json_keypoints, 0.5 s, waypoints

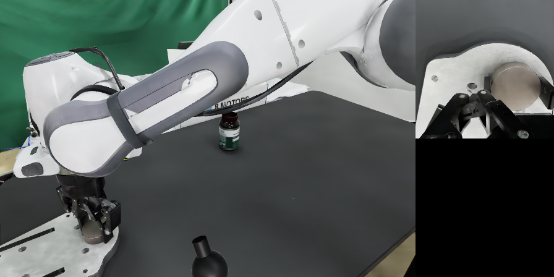R 605 500 29, 0 0 -100, -90 -44 0, 55. Camera 148 564 471, 70 -52 -49, -60 -80 0
{"arm": {"points": [605.4, 500.7, 148.7, 639.0, 516.8, 28.6, 571.8, 484.0, 28.7]}}

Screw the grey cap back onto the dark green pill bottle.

{"arm": {"points": [614.2, 462.7, 210.0, 629.6, 469.7, 90.0, 599.1, 454.8, 90.0]}}
